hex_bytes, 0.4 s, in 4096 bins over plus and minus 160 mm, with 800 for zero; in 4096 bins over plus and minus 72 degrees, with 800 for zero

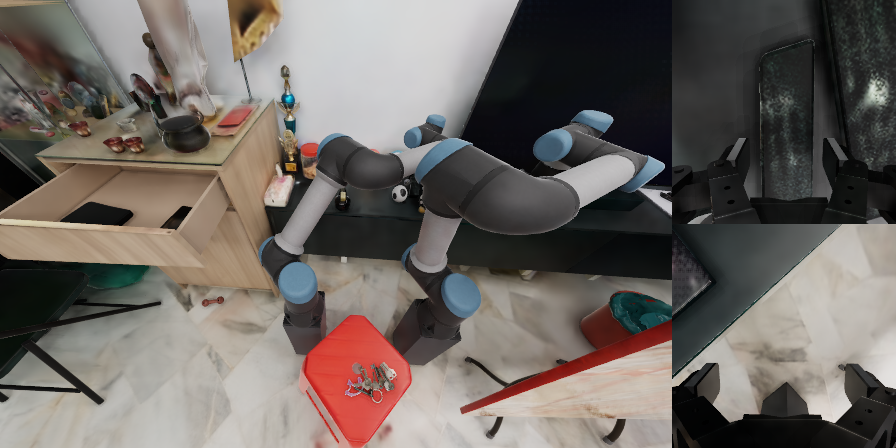R 694 522 609, 1 100 2, 70 1 -72, 85. L 413 657 910, -1 100 -5, 96 0 -29, 51. Camera 1277, 1 73 68, 100 -1 0

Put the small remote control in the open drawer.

800800800800800800002805802893800800800670
